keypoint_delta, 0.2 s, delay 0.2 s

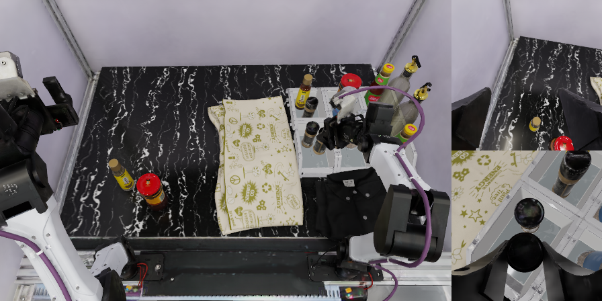R 284 823 545, -51 53 68, 81 3 59, 41. L -372 491 409, -21 20 96, 98 -1 21, 86. Camera 953, -2 86 51, 100 2 0

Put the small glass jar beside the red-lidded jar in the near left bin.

R500514504534497529469494481 L500500500501500500500500500
